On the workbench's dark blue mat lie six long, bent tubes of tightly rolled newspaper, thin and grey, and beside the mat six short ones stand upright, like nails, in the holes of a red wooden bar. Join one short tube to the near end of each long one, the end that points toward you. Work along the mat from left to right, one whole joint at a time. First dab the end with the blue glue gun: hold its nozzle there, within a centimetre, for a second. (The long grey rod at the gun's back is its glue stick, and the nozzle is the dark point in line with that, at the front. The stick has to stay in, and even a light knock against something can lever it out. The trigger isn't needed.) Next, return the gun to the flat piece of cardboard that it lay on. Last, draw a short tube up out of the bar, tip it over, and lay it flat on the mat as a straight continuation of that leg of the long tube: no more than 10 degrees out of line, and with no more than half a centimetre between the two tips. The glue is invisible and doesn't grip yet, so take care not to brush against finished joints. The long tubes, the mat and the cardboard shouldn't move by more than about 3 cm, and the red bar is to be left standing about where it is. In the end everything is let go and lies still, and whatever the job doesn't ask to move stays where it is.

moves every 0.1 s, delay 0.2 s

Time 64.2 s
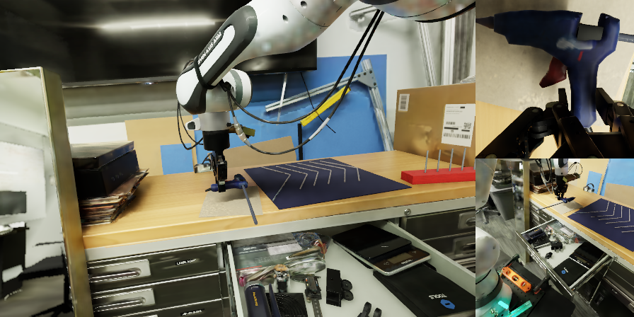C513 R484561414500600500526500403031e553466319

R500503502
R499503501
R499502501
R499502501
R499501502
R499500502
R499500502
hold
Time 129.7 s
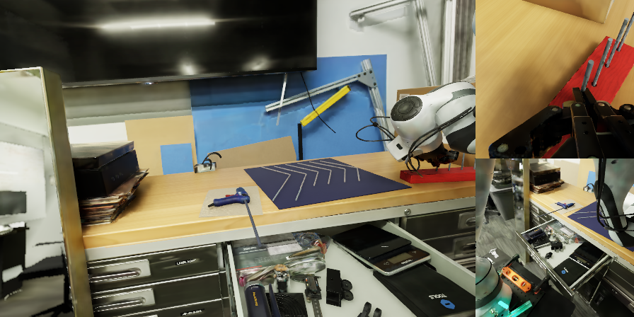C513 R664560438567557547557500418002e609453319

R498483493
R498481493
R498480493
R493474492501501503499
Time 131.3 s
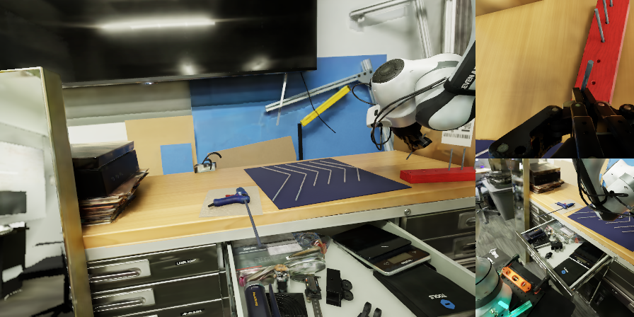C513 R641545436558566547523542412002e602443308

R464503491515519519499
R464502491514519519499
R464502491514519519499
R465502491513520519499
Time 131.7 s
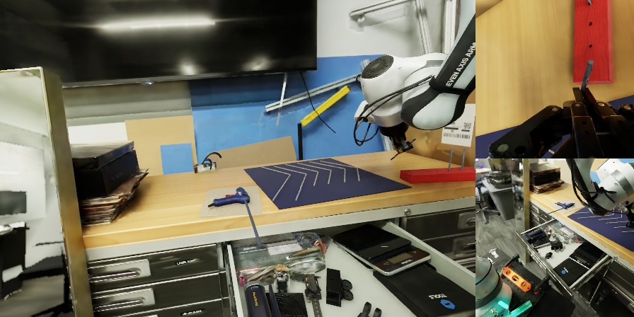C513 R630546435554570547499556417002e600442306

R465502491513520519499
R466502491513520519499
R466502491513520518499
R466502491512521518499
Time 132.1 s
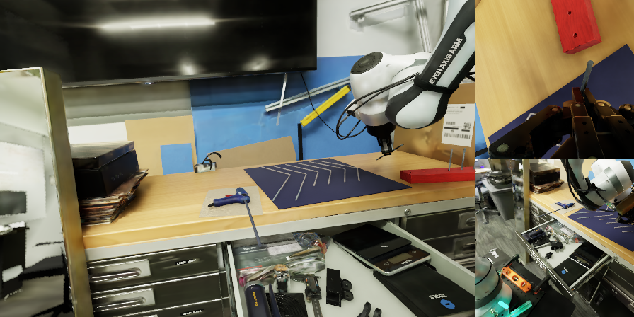C513 R618547434548575546473563427002e598441305

R465502492512521519499
R465501492511521519499
R466501492511521518499
R466501493510522518499
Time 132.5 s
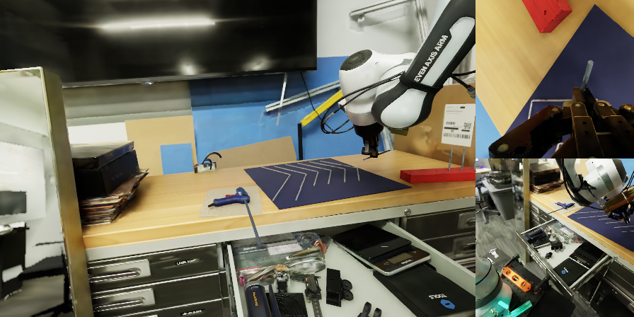C513 R607548433543578546448563442002e596440304

R466501493510522518499
R467501493510522518499
R467502492510522517499
R467502492509523517499
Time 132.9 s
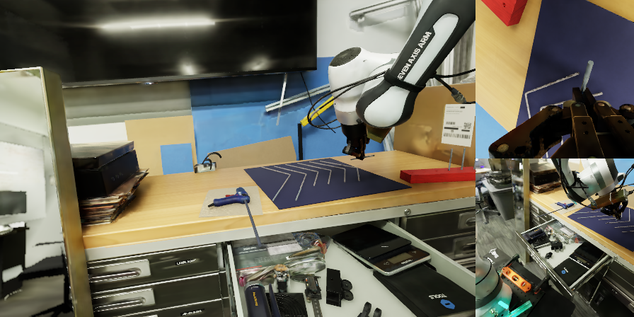C513 R596549432537581545427555461002e594440304

R467502492508523518499
R467501493508523518499
R468501494508523518499
R468501494508523517499
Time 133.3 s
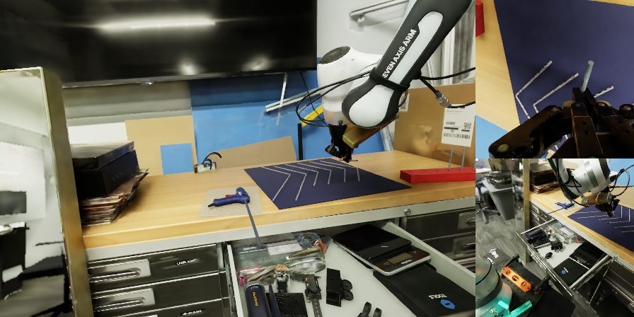C513 R584550431532584544411543482002e592440304

R467501494507523517499
R467502495507523517499
R469502496506522517499
R478501497504517513499
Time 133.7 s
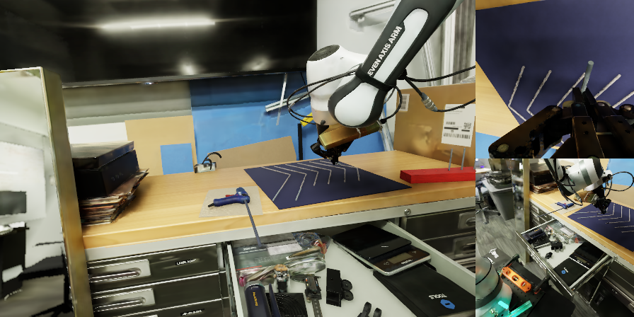C513 R574550429526586544404527505002e590440304

R482501499504515511499
R485501500503514509499
R485501501503513509499
R486501501503511508499
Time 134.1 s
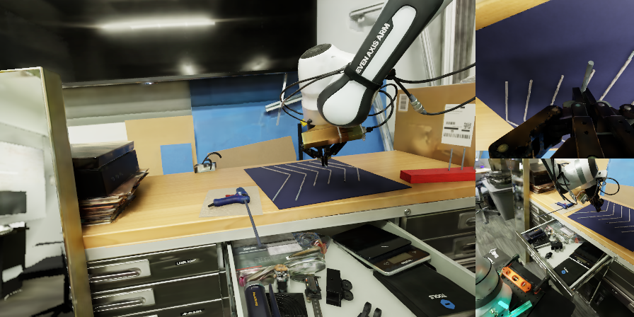C513 R566551428522588543403514522002e588440303

R489501502503509506499
R491501503502508505499
R491502503502508505499
R491502504502508506499
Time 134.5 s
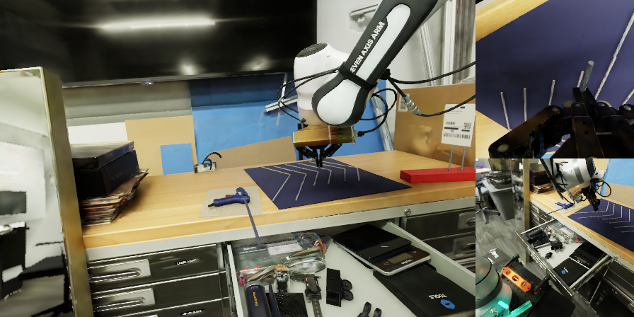C513 R562551427520588543405507531002e587440303

R490502504502508505499
R493502505502506504499
R495501505502504503499
R497502506501503502499
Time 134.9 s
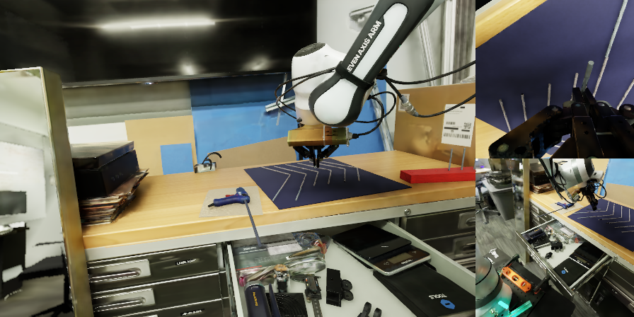C513 R559551426519589542407503536002e587440303

R498502506501503502499
R498501506501502502499
R499501506
R499502506
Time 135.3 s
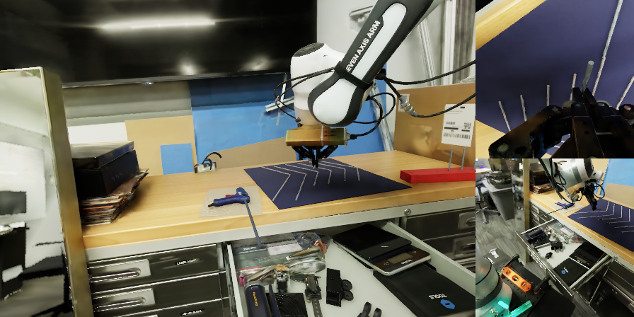C513 R559551426519589542407501538002e587440303

R499502505
R499502504
R499501503
hold
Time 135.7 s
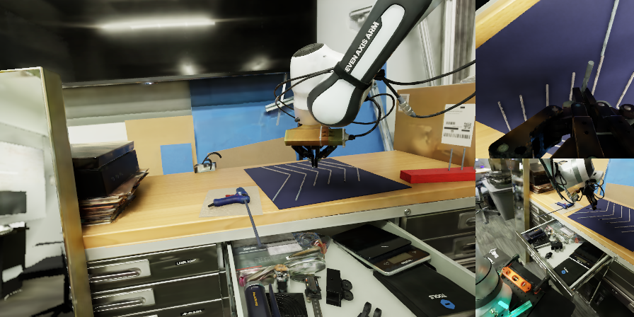C513 R559551427518589543408500539002e587440304

hold
hold
hold
hold
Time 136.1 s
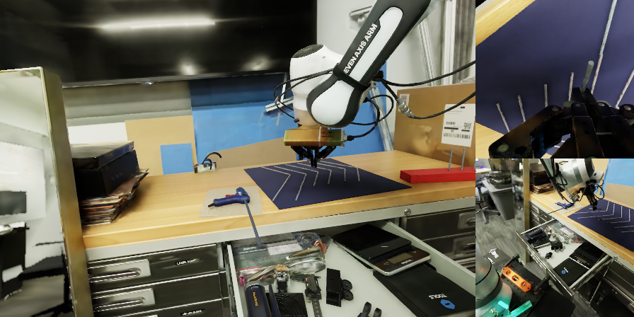C513 R558551428518589543408500539002e587441305

hold
R500511499
R500521499
R499533499
R499538500
R499534500
R499528501
R499522502
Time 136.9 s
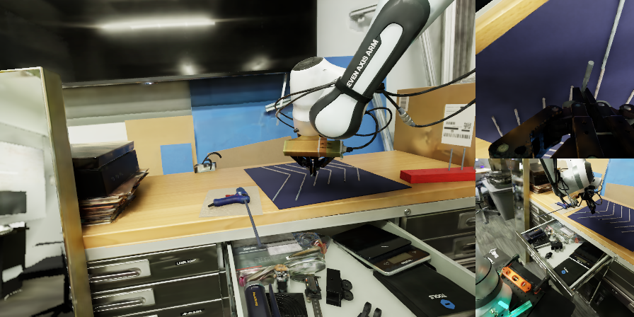C513 R558560428517589542408499539002e587443309

R499517503
R499510504
R500508504
R500507505
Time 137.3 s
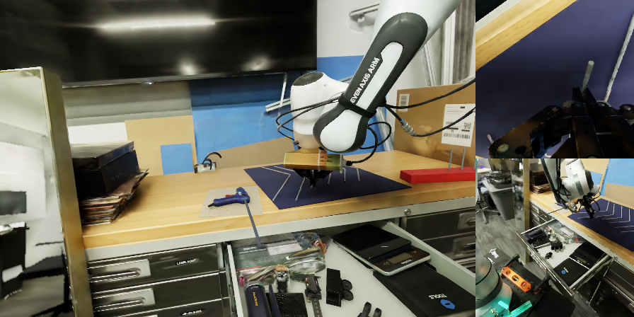C513 R557567427517589542408499539002e586446312

R501507504
R501507505
R502507507
R502505508
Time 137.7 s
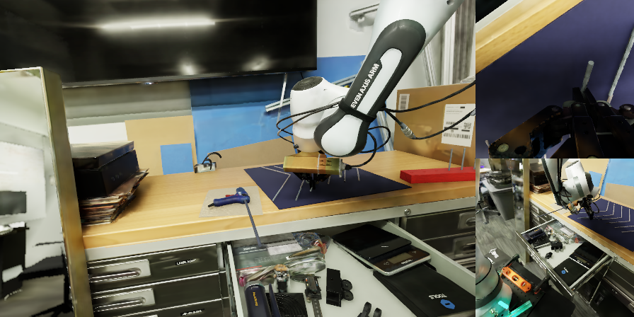C513 R557569427517589542408499539002e586447314

R503504509
R502503507
R501502506
R501501504
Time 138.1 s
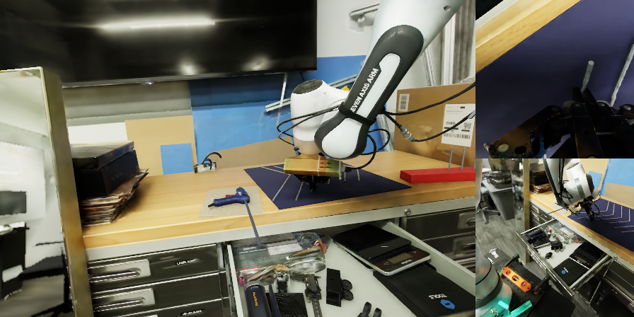C513 R558571429517589542408499540002e586448315

R501500503
R501500503
R501500503
R500500503
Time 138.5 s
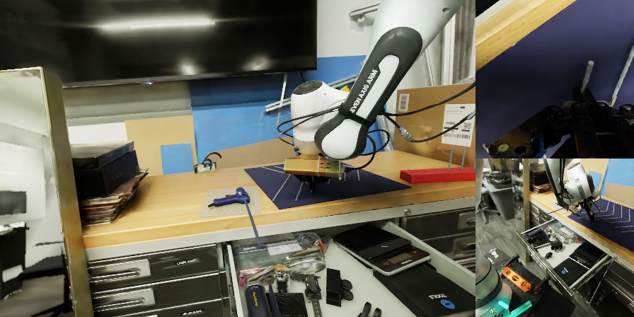C513 R558571429517589542408499540002e586449316

hold
hold
hold
hold
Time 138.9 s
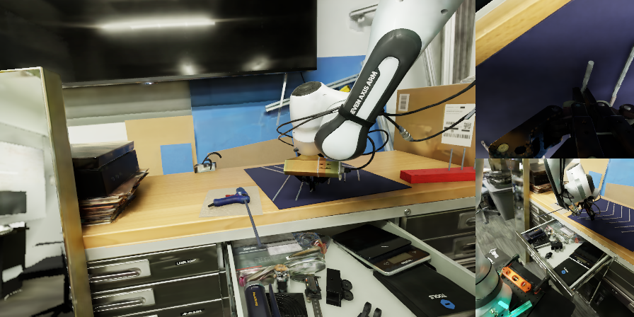C513 R558571430518589543408500539002e585449316

hold
R501500499500500500514
R500500499500500500505
hold
